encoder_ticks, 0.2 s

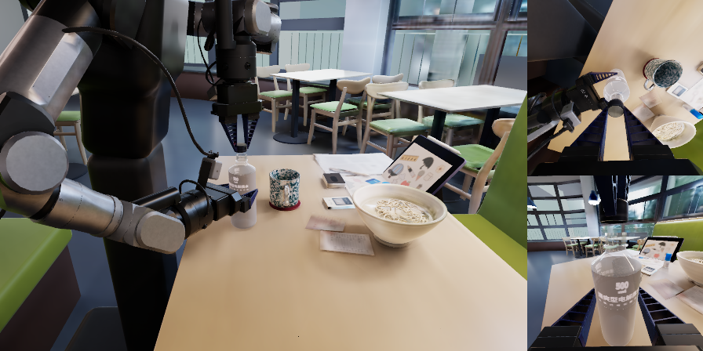R joints 9 -44 50 -96 -4 -37 -82, 225 -37 102, 57 82 0, 82 -57 0, 67. L joints -90 27 -67 -118 82 93 -146, 219 -44 216, -1 -1 -100, 82 57 -1, 30. Camera 254 -821 468, 2 92 -39, 100 -3 0
2148,1546,2613,954,2001,1627,1117,67,1029,2355,1286,710,2986,3106,391,30

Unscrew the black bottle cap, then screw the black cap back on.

2148,1546,2613,954,2001,1627,1117,26,1023,2358,1280,708,2988,3101,389,0
